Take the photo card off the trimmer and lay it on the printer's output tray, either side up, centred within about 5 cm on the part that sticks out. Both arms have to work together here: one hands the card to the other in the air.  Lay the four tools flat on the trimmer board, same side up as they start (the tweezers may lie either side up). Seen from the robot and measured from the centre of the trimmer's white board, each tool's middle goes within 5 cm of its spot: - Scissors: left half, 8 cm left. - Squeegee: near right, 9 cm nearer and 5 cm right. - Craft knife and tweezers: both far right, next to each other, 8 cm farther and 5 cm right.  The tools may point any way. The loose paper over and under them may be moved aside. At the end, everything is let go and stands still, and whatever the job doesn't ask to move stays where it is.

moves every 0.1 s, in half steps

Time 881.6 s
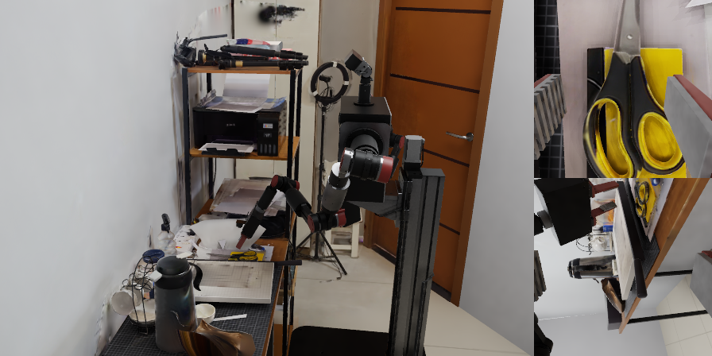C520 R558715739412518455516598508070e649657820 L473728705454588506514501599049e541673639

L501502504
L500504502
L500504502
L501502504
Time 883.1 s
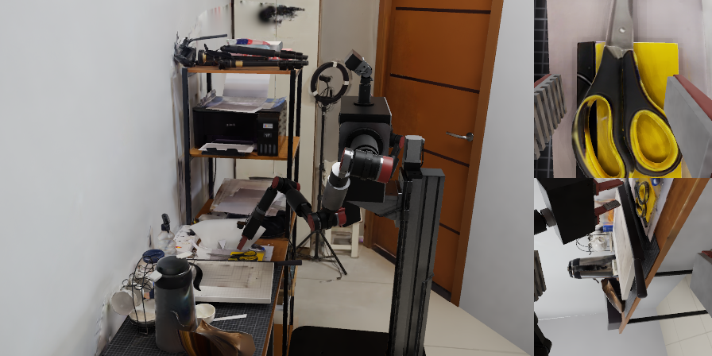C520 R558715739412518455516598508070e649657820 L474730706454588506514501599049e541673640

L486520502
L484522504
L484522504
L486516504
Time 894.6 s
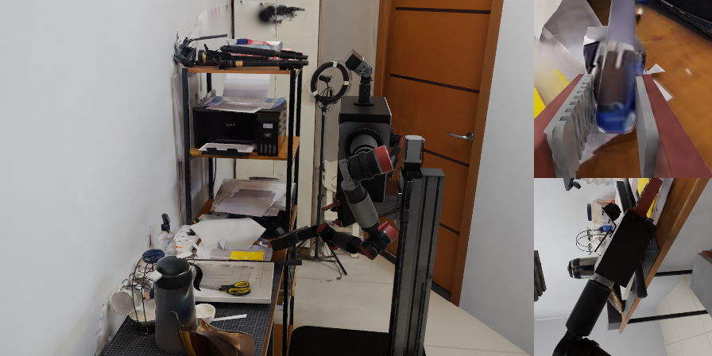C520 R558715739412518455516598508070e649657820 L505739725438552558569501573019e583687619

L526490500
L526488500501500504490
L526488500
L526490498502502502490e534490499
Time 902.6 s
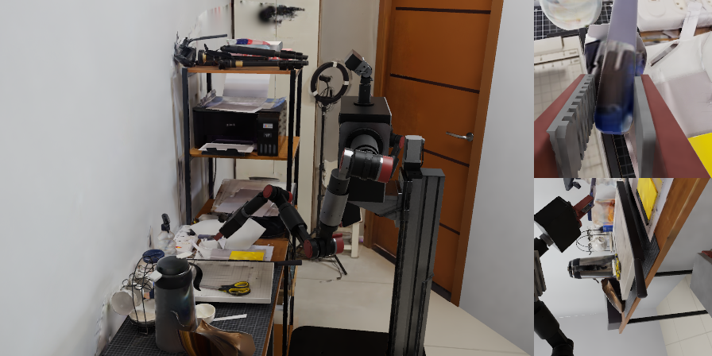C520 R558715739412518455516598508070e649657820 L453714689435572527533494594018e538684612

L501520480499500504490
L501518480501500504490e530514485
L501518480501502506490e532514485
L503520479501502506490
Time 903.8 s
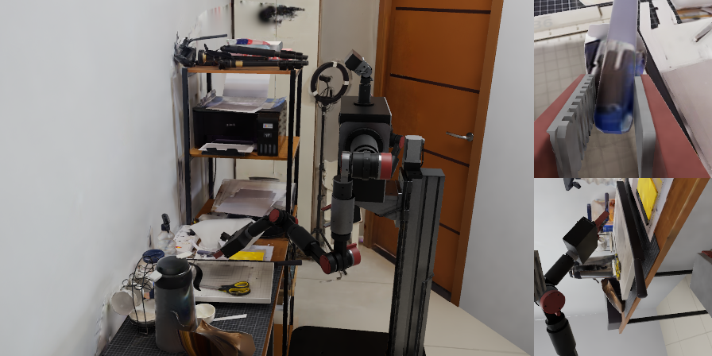C520 R558715739412518455516598508070e649657820 L454725677429565528536498593018e549689600

L502516484
L502518488501500504490
L500522488501502504490
L502526488499502504490
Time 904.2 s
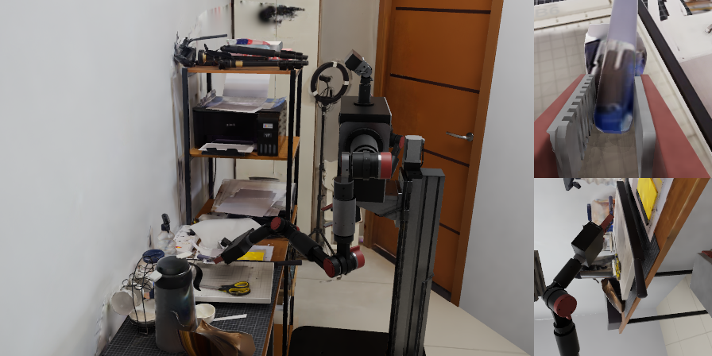C520 R558715739412518455516598508070e649657820 L454729674427562529537499593018e552690596

L500524488
L501520490501502504490
L501510494500500502519
L502504498500500500519
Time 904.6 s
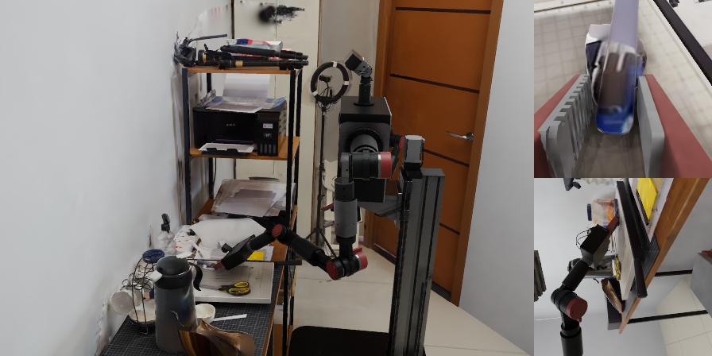C520 R558715739412518455516598508070e649657820 L454733672426561529537500593028e553690594

L500500500500500500514
hold
hold
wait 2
L512466498
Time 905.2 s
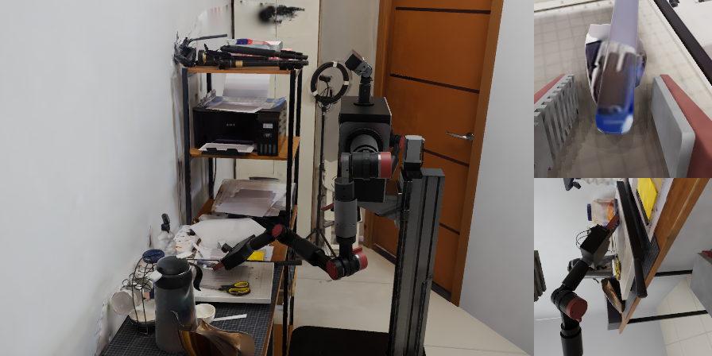C520 R558715739412518455516598508070e649657820 L454731671426561529537501593036e553690594

L524430497
L506436525498514498494
L486450555495528495494
L477448562497532494492
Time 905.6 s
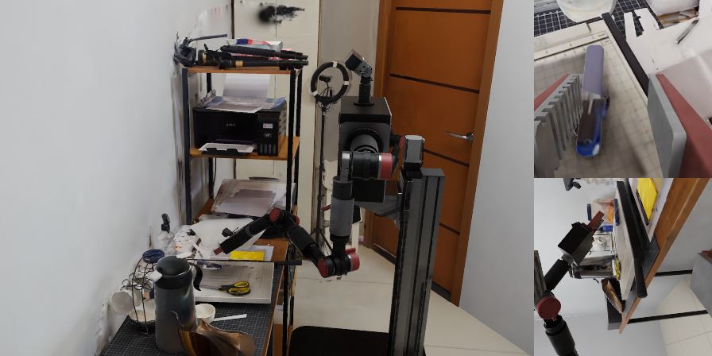C520 R558715739412518455516598508070e649657820 L455719679433564538549501587031e545688594

L476446560497532494494
L476448560495530495492e423468523
L476448560497530494493e428464533
L487468536499516496500
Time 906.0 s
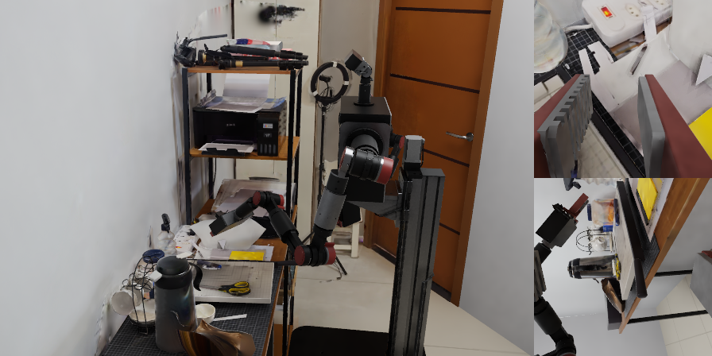C520 R558715739412518455516598508070e649657820 L450708691445567550567501574022e529681597

L495490509
hold
hold
hold
L496502501e498498502
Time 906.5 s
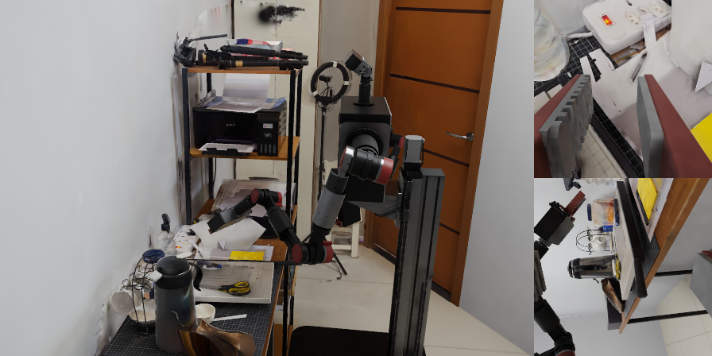C520 R558715739412518455516598508070e649657820 L450707692445567549568501574022e527680598

L487510506500498500500e495498509
L474520514500494500500e495496521
L465528521500492500500e492494531
L457534524500492500500e489490538
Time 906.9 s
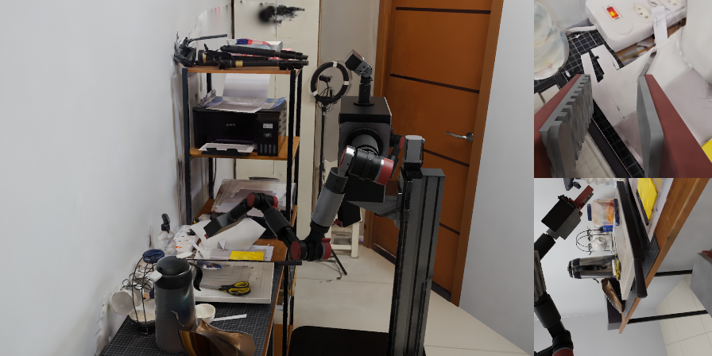C520 R558715739412518455516598508070e649657820 L444714694443568546564501577022e526679603

L456540529500492500500e490488542
L458544532500494502500e491486548
L465548535498494500500e491482550
L471552537e490478554
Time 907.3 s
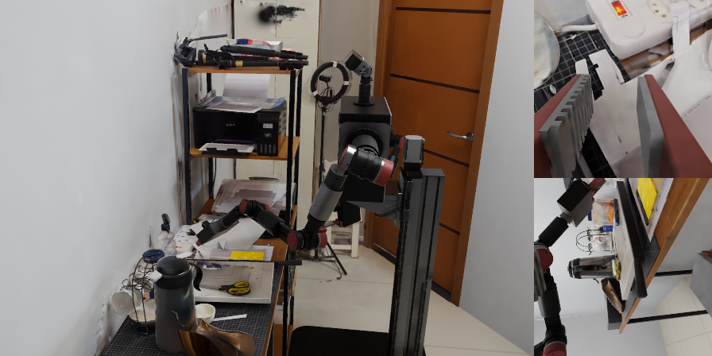C520 R558715739412518455516598508070e649657820 L436725701441569543560502580022e524676613

L479548537500498498500e491478550
L491548534e493478548
L497544533498502498500e494478543
L504540530e496478541
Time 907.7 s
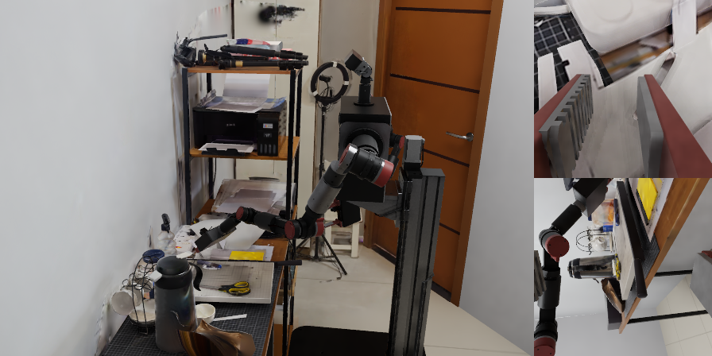C520 R558715739412518455516598508070e649657820 L434736708442570542560502580022e523671623

L508530527500502498500e497482533
L509522521499504496500e498486525
L504510512e498490514
L501504506e499496506
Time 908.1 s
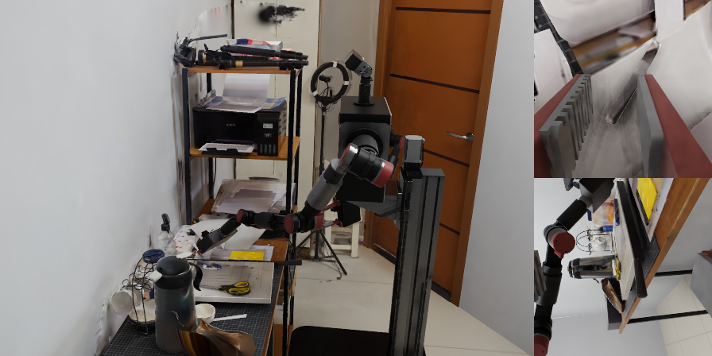C520 R558715739412518455516598508070e649657820 L435740711444571542561501579022e522669627

L500500502
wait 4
L500502500
L500504500
L498504502
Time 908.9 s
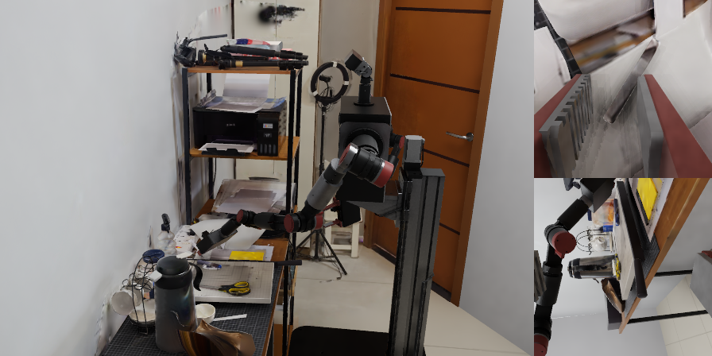C520 R558715739412518455516598508070e649657820 L435741712444571542561501579022e522669628

L498504502
L498504502
L498504502
L498502502
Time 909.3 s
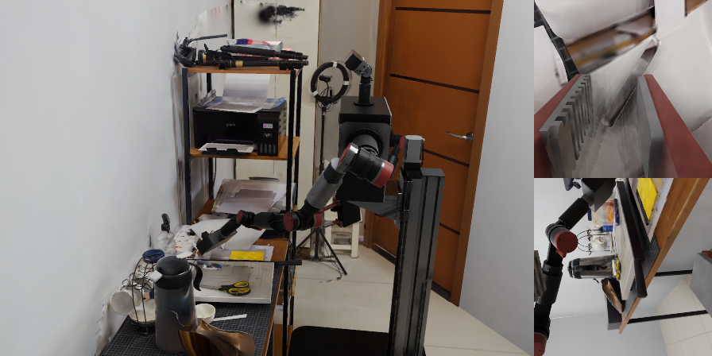C520 R558715739412518455516598508070e649657820 L435742712444571542561501579022e522668629

L498502502
L498502502
L498504502
L498504502
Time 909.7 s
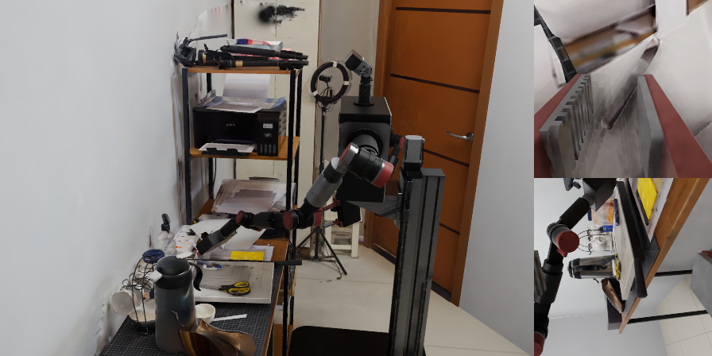C520 R558715739412518455516598508070e649657820 L434742712444571542561501579022e521667630

L498502502
L498504502
L498504502
L498504502
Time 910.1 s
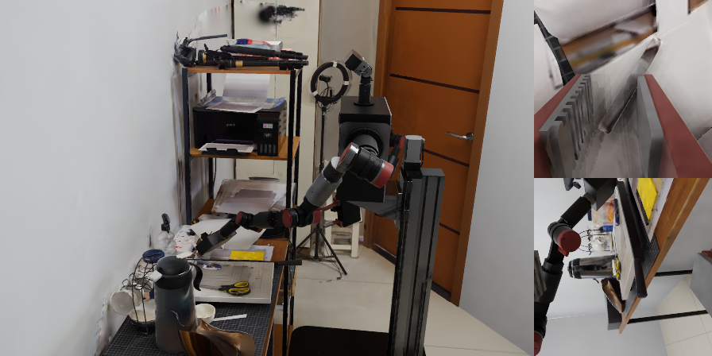C520 R558715739412518455516598508070e649657820 L434743713444571542561501579022e521666631

L498504502
hold
L500502500
L500506500
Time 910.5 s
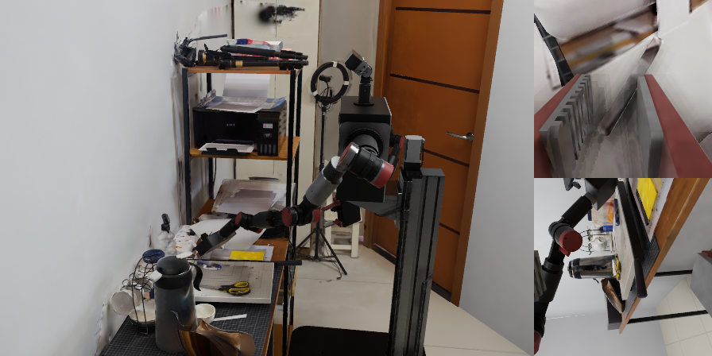C520 R558715739412518455516598508070e649657820 L434744713444571542561501579022e520665632

L500506500
L500504500
L500504500
L500500500
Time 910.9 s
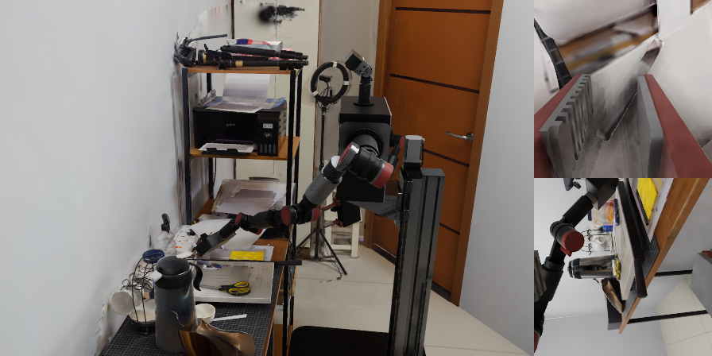C520 R558715739412518455516598508070e649657820 L433744713444571543561501579022e520664632

hold
hold
hold
L511500506
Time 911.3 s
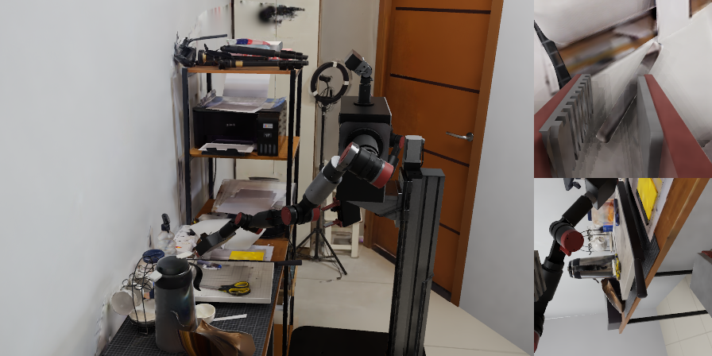C520 R558715739412518455516598508070e649657820 L434744713444571543561501579022e520664632

L520502513
L518504510
L516500512
L518500515
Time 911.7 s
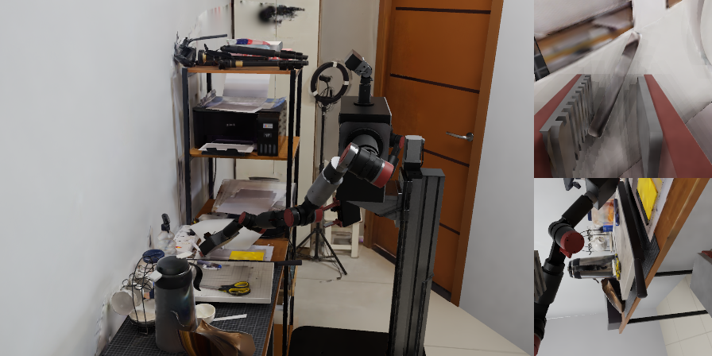C520 R558715739412518455516598508070e649657820 L437744716444571543561501579021e522666633

L514500514
L507502505500500500479
L502500502500500500479
L500500500500500500489
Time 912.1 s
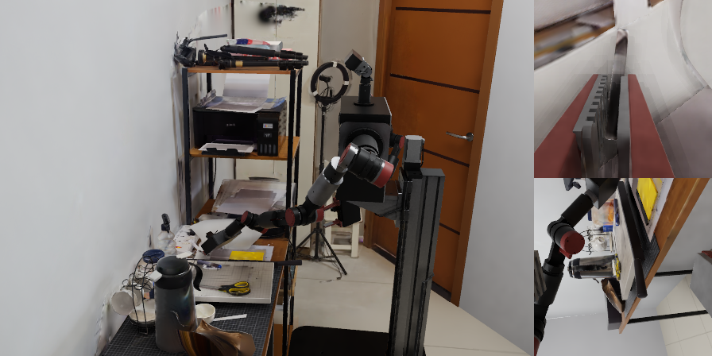C520 R558715739412518455516598508070e649657820 L439744717444571543561501579006e524666633

L500500500500500500494
L500500500500500500494
L500500500500500500494
L510460488
L521420477
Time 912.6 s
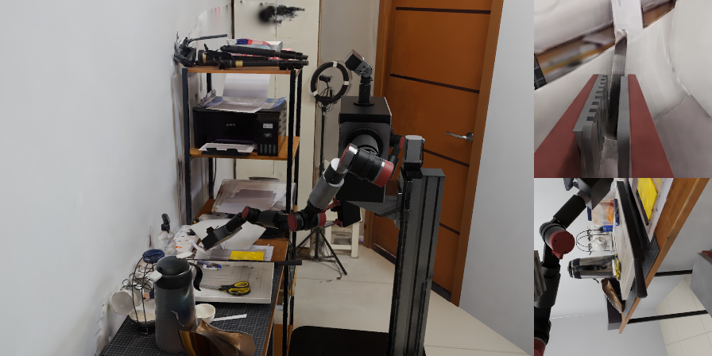C520 R558715739412518455516598508070e649657820 L440736717443570543562501579006e526670629

L524434460
L519452449
L516452445
L516452445
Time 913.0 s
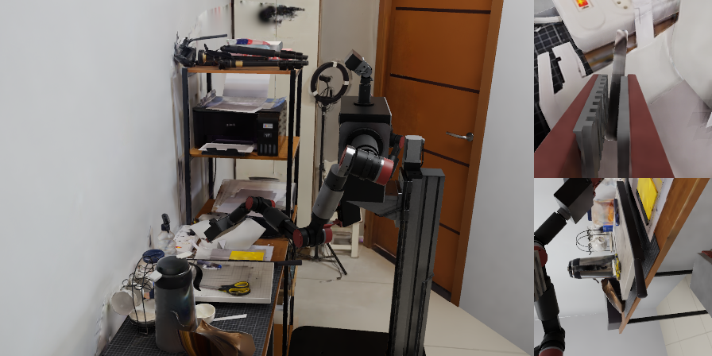C520 R558715739412518455516598508070e649657820 L444724706444570543561500579006e529678618

L517452447
L515450447
L508472471
L501496494
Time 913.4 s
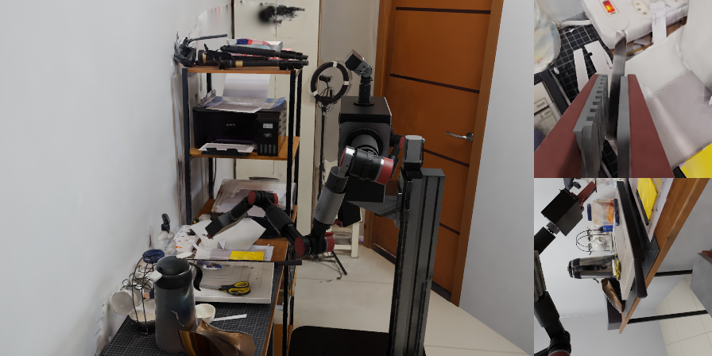C520 R558715739412518455516598508070e649657820 L446716698443570543561501579006e531681610

hold
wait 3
L496518460500488498495e518512485
L489554368502464498495e561538451
L492578297500448500495e596548423
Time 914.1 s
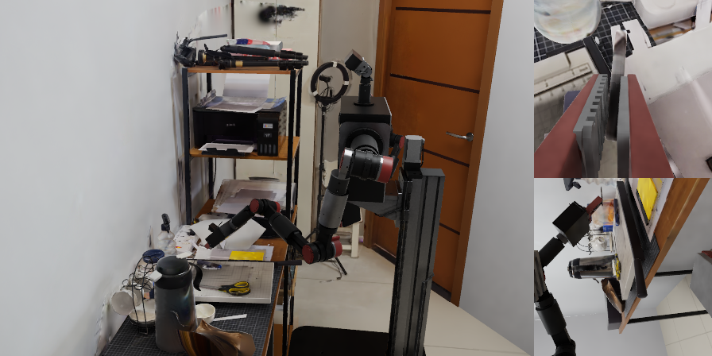C520 R558715739412518455516598508070e649657820 L445723680437571533546499589006e537684605

L505564327496458501495e580534438
L507528426496484501495e537512474
L503502490
hold
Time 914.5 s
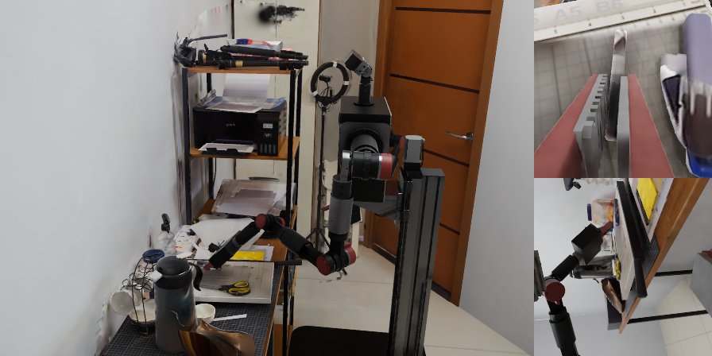C520 R558715739412518455516598508070e649657820 L446730663434571523534501594006e546688598

hold
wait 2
L500512500
L500524500
L500528500
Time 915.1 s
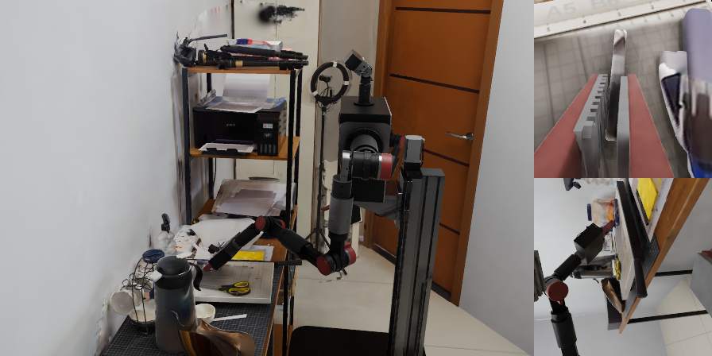C520 R558715739412518455516598508070e649657820 L445732663433571523534501594006e547688598

L500516500
L500504500500500500514
L500500500500498500512
L500500500500498500507
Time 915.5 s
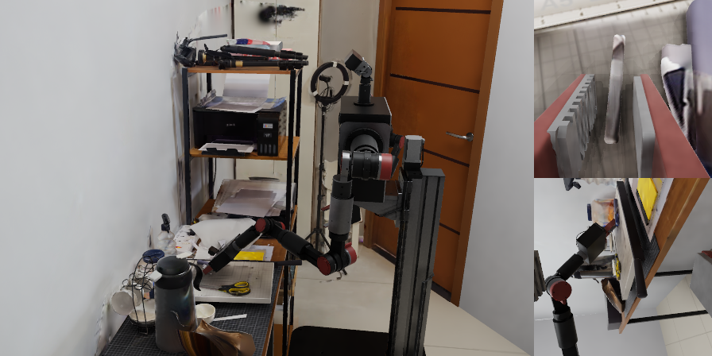C520 R558715739412518455516598508070e649657820 L445733664433571523534501594018e547688598

hold
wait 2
L508460499
L516420498
L526424486
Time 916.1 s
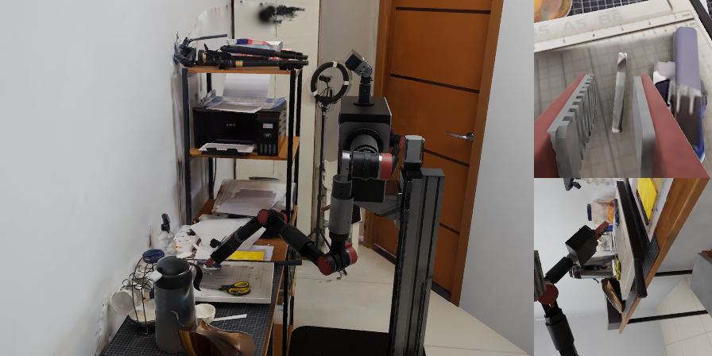C520 R558715739412518455516598508070e649657820 L448723663433571523533501594018e547689598

L533436475
L536444472
L538444472
L536442472
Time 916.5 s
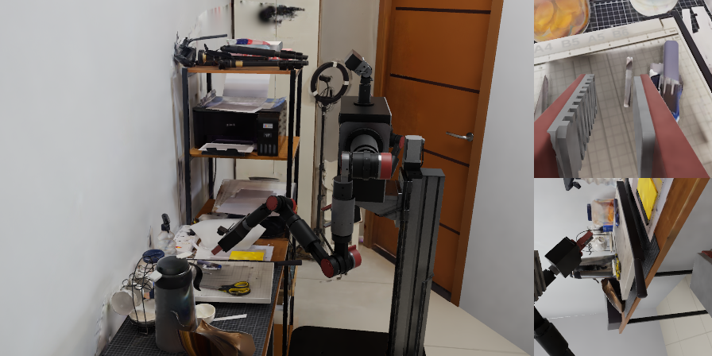C520 R558715739412518455516598508070e649657820 L455709657433571523533500594018e550689595

L536442472
L520468483
L503494495
hold
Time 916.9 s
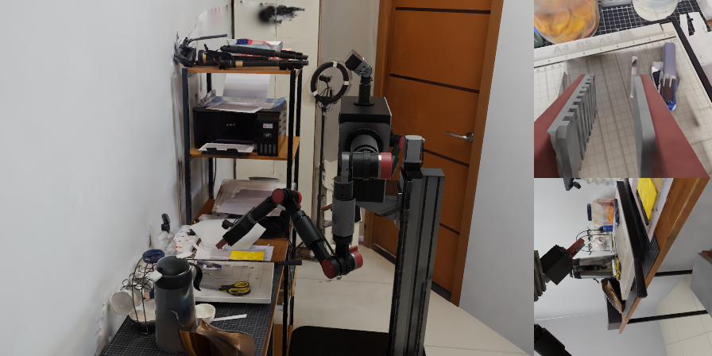C520 R558715739412518455516598508070e649658820 L459703654433570523533501594018e550689595

hold
R493504495e499504496
R471510478502500502500e497522476
R439518458505498503500e489544451
R407524445507500505500e479564428
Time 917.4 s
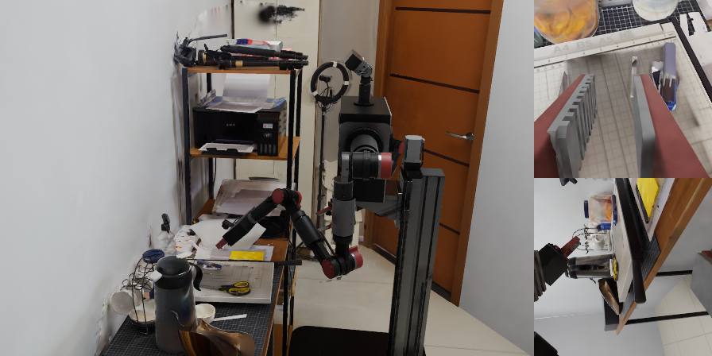C520 R549719732412518455515598510070e647664812 L459703654433570523533501594018e550689595

R380526437511504504500e468576406
R359526436510506503500e455578387
R344524440510510499500e441572373
R337520447511514492500e428562365
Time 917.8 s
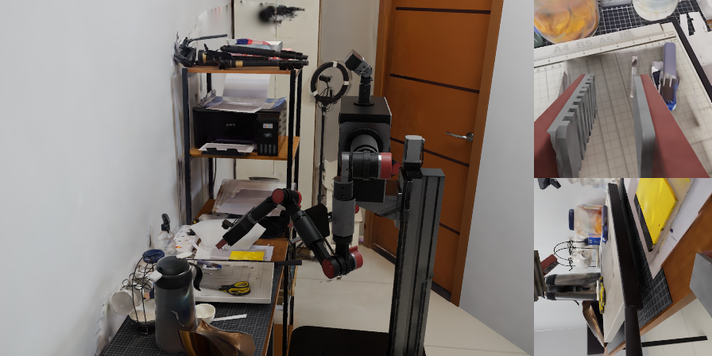C520 R518725719410522462516597518070e637679788 L459703654433570523533501594018e550689595

R339514453508518485500e417546361
R352510459503518481500e413528363
R373504458499516478500e412510371
R395500461499516476500e418494381
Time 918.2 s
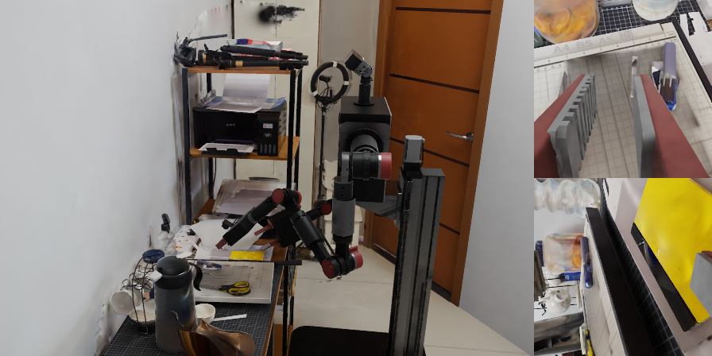C520 R488728710411537474534593518070e619685760 L459703654433570523533501594018e550689595

R421496459494514475500e428484397
R444496462497508478500e441480418
R465494467495506482500e459480441
R483496478497504490500e477486467
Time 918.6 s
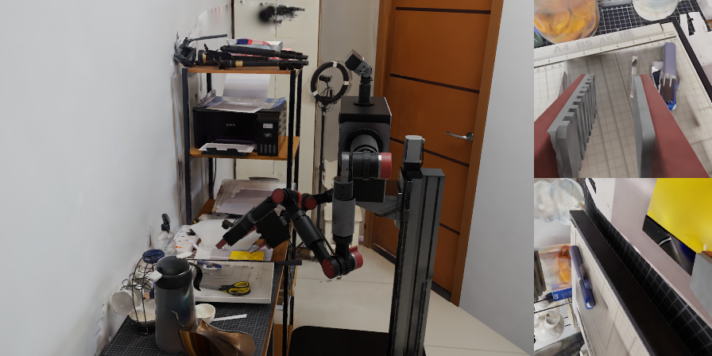C520 R477728703416549479548587513070e608681744 L459703654433570523533501594018e550689595

R495498493e492494487
hold
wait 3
R500502500
R500504500
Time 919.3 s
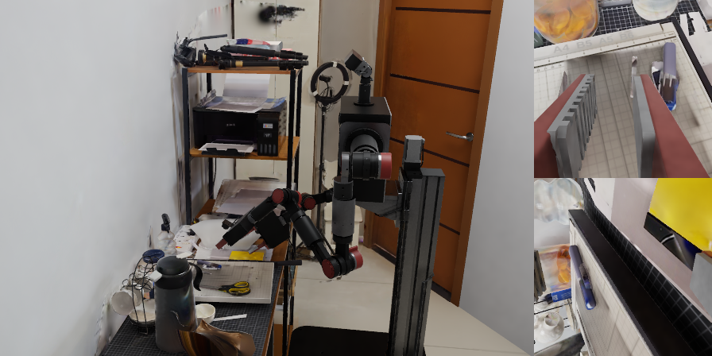C520 R477728703416550479549587512070e607681742 L459703654433570523533501594018e550689595

R500504500
R500504500
R500506500
R500506500
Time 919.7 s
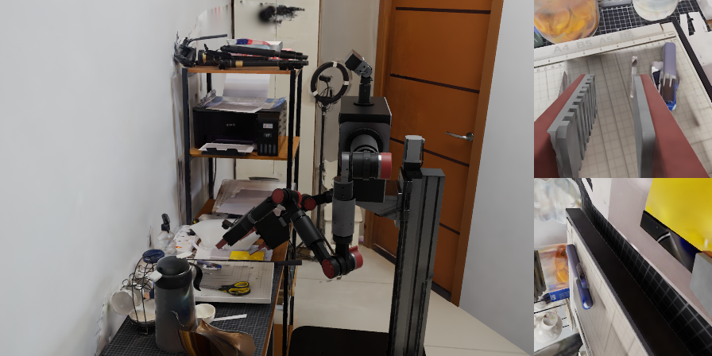C520 R477729702416550479549587512070e607681743 L459703654433570523533501594018e550689595

R498504500
R498504500
R500504500
R500506500
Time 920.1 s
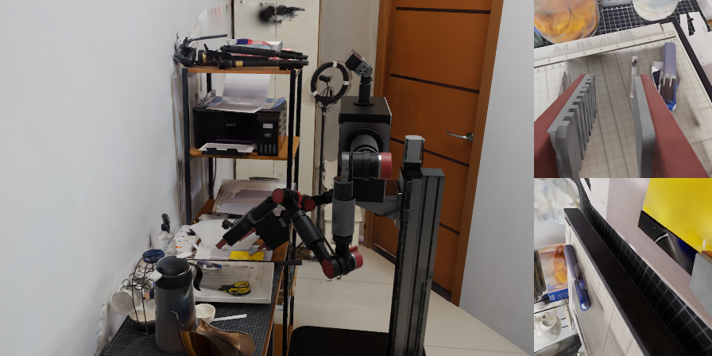C520 R477730702416550479549587512070e607681743 L459703654433570523533501594018e550689595

R500506500
R500504502
R500504502
R500506500
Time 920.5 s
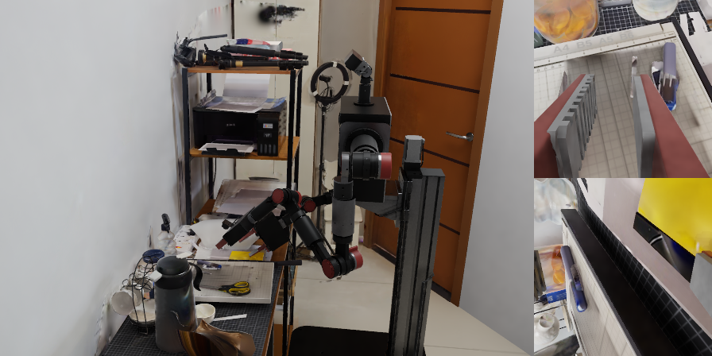C520 R477731703416550479549586512070e606681743 L459703654433570523533501594018e550689595

R500506500
R500504500
R500504500
R498506500
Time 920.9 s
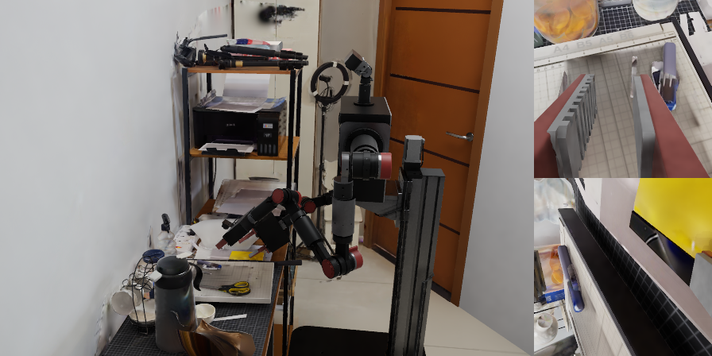C520 R477732702416550479549587512070e606681743 L459703654433570523533501594018e550689595

R500506500
R500504500
R500504500
R500506500
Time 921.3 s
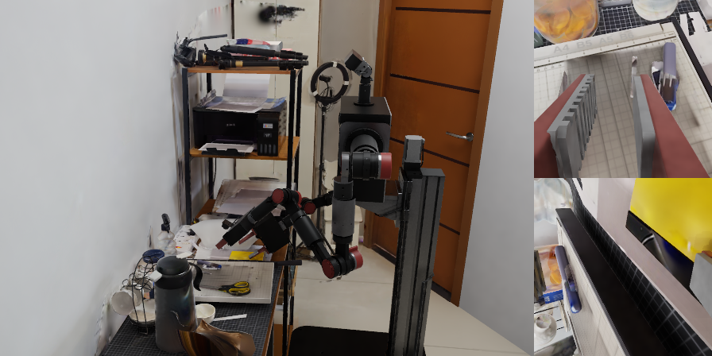C520 R477733702416550479549587512070e606681743 L459703654433570523533501594018e550689595

R500506502
R500504502
R500504500
R500506500
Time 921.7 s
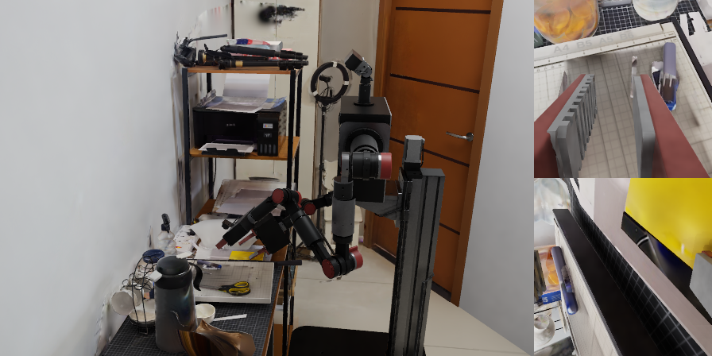C520 R477734702416550479549587512070e606682744 L459703654433570523533501594018e550689595

R500506500
R500506500
R500500500
R500500500
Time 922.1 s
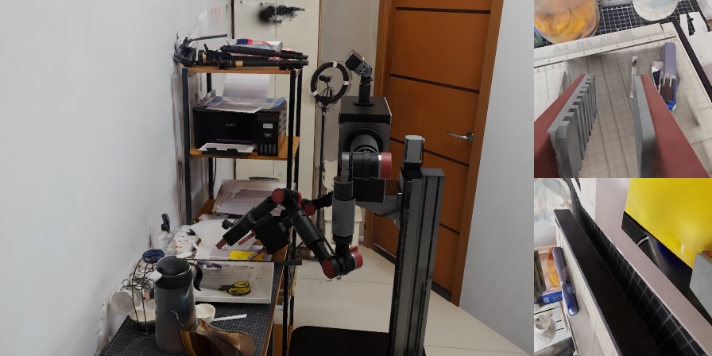C520 R477734702416550479548587512070e605682744 L459703654433570523533501594018e550689595

hold
hold
R504508499
R506512499
R516508500
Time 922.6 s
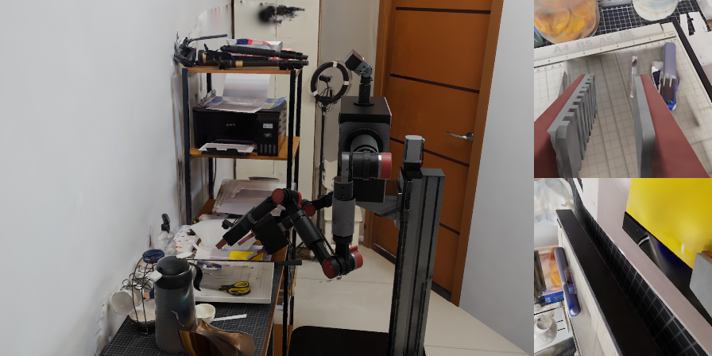C520 R477734702415548479547587512070e606682744 L459703654433570523533501594018e550689595

R526504500
R530504498
R530504498
R530504498
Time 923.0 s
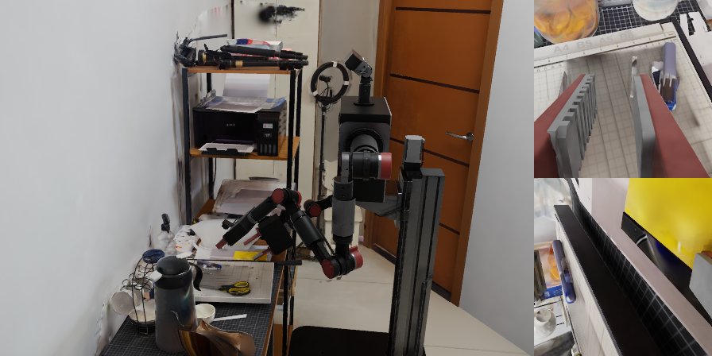C520 R483734702415548479547588512070e611681744 L459703654433570523533501594018e550689595

R530504498
R524504499
R524504499
R528504498
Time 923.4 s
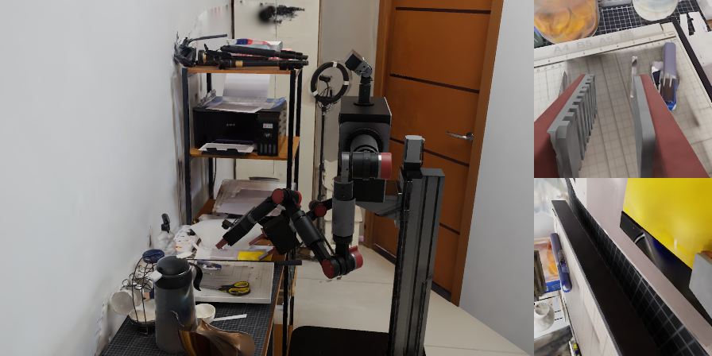C520 R488734702415548479547588512070e616679743 L459703654433570523533501594018e550689595

R530504498
R530506500
R530506500
R530504498
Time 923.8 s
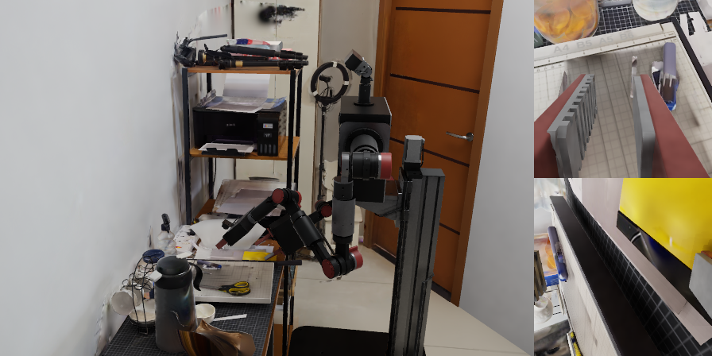C520 R494734701415548479547588512070e621678743 L459703654433570523533501594018e550689595

R526504498
R526504498
R528504498
R530504498
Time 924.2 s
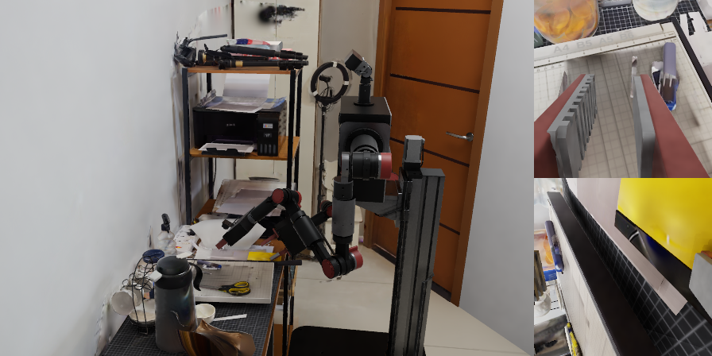C520 R499734701415548479547588512070e626676743 L459703654433570523533501594018e550689595

R530506498
R530504498
R530504498
R526504498
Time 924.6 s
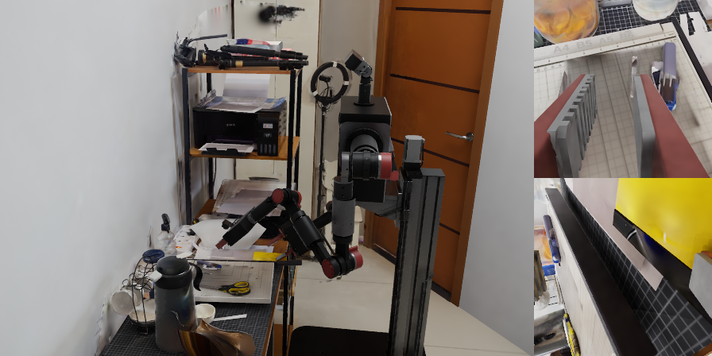C520 R505734700415548479547588512070e631673743 L459703654433570523533501594018e550689595

R526488500
R529474502
R537462507499498504481
R544452514497494508481
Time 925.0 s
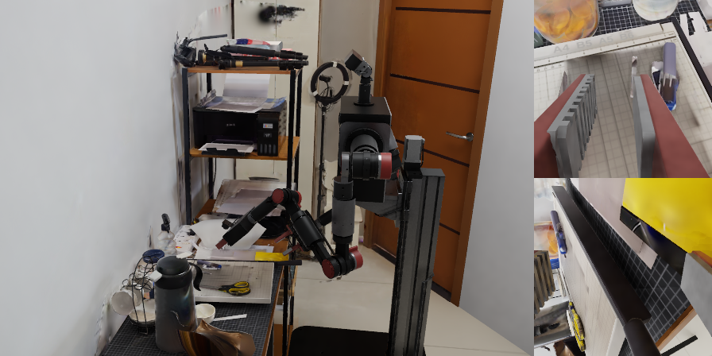C520 R513729702415547478546588512057e638670746 L459703654433570523533501594018e550689595

R549452517497492510471
R547450517497494510478
R528476510499498504488
R506496501
